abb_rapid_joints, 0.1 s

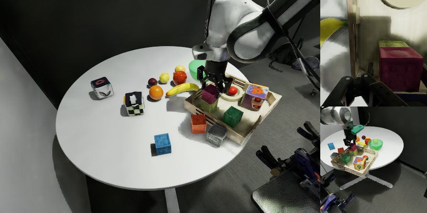R joints -14 31 29 -121 -27 148 -71, 551 151 93, 0 0 -100, -96 -27 0, 71. Camera 163 535 554, 65 -26 -71, -44 -90 -8
MoveAbsJ [-14.4,31.3,28.6,-121.2,-27.1,147.8,-71.4], vmax, fine, tool0;
g_MoveTo 71.2;

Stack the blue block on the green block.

MoveAbsJ [-15.8,28.6,30.4,-122.1,-25.1,146.0,-72.6], vmax, fine, tool0;
g_MoveTo 72.1;
